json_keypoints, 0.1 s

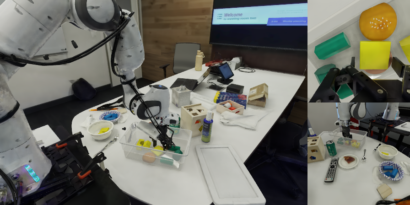R 516 -123 27, -2 -1 -100, 7 100 -1, 72. Camera 13 -581 631, 64 63 -44, 69 -72 -2
{"arm": {"points": [519.1, -122.2, 147.0, 513.1, -169.0, 27.4, 519.2, -76.8, 26.7]}}

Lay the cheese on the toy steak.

{"arm": {"points": [519.9, -122.9, 144.6, 516.4, -168.9, 24.6, 522.8, -76.9, 24.6]}}
